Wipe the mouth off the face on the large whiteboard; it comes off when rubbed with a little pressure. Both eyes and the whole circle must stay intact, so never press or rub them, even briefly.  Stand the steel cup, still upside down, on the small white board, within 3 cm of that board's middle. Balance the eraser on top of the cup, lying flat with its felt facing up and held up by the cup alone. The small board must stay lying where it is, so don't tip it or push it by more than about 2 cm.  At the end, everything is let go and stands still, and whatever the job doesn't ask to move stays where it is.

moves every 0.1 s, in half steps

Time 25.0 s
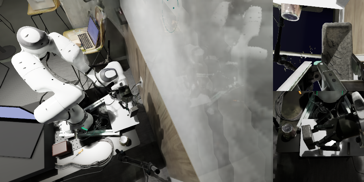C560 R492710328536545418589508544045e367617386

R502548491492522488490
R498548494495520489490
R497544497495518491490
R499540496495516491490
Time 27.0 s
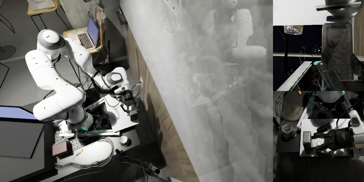C560 R492722326528538412595503532045e376629396

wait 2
R498506501
R498512501
R498516501
R501516502
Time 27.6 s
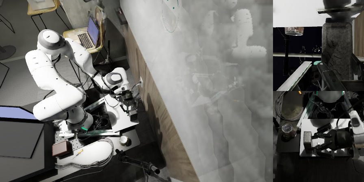C560 R491724327528538412595504532045e376629396

R504514501
R506512500
R506508498502500499540
R506506498502500499540
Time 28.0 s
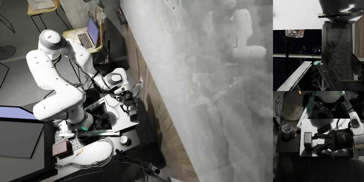C560 R491725327528538412595504532049e377630396

R506504498502498499540
R504504501502498499535
R504504501502498499526
R504504501502498499517
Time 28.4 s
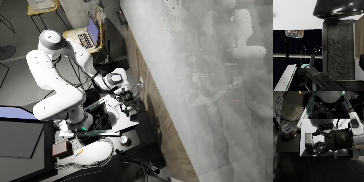C560 R492725327528538412595503532083e377630396

R504504501502498499508
R504502499
hold
hold
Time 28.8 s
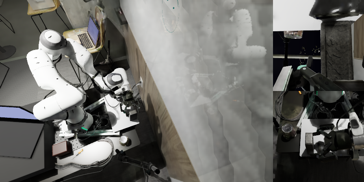C560 R492725327528539412595503532087e378630396

hold
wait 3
R498472499514502505500
R498444501529502509500
R494418502543502515500
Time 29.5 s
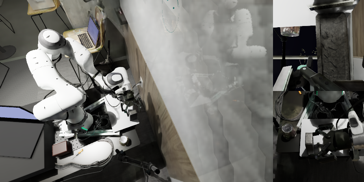C560 R495720326529542414595500532087e377626394

R481412505553504521500
R466428499559504528500
R459450493562502529500
R458480466560500531500
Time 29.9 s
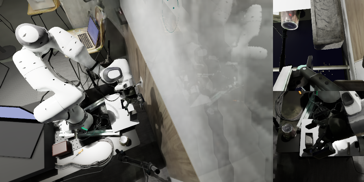C560 R496704325525564427595496530087e375608382

R461504446560500529500
R464526429555498529500
R468540422552498525500
R473542437543498522500
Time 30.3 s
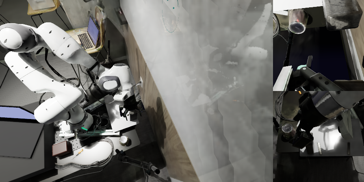C560 R494702314519580443596497528087e379594370

R474546441543498520500
R475546436545496519500
R479542444538496517500
R472556443540496516500
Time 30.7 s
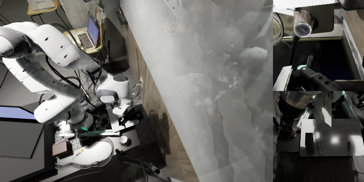C560 R491706302513591460596498526087e387585357

R466570449542498518500
R462572459538496517500
R456582466537496515492
R450590476535496513492
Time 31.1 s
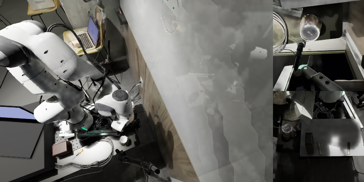C560 R487714294508597476597498525082e396580345

R446592484533496514495
R454576492526496512500
R459568494523496510500
R464560497521496509500
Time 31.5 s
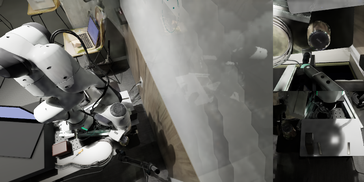C560 R482723291505599487597499524079e404577335

R464556497519496509500
R464552497517496508500
R468546498514494507500
R471540502514494507500
